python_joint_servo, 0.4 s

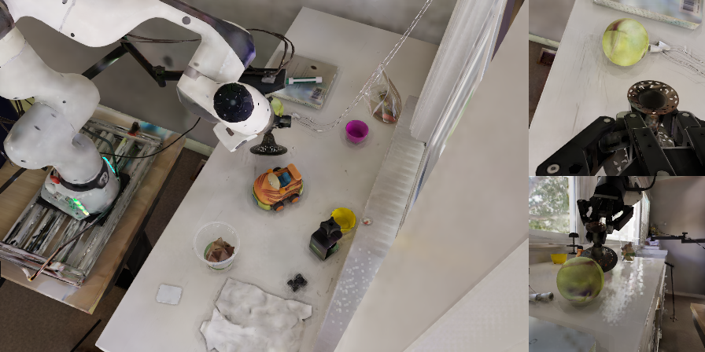R joints -6 -15 16 -138 45 123 63, 448 202 96, 0 56 -83, 98 17 11, 25. Camera 679 -485 1009, -18 50 -85, 94 33 0
arm.servo_j([-0.106, -0.256, 0.284, -2.416, 0.792, 2.141, 1.098])
arm.gripper.move(0.025)

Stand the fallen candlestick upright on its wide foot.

arm.servo_j([-0.111, -0.272, 0.210, -2.540, 1.144, 2.166, 1.059])
arm.gripper.move(0.000)
